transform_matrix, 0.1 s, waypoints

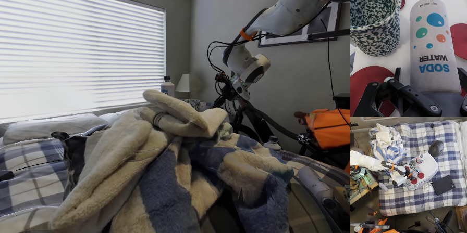R 567 -500 273, 67 -2 -74, 2 -100 4, 89. Camera 439 432 479, 30 -92 -24, -95 -31 1
matrix: 0.739 0.021 0.673 0.567 0.043 -0.999 -0.015 -0.500 0.672 0.040 -0.739 0.273; gripper: 0.089

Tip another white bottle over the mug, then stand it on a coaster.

matrix: 0.734 0.007 0.680 0.572 0.045 -0.998 -0.038 -0.506 0.678 0.058 -0.733 0.274; gripper: 0.048
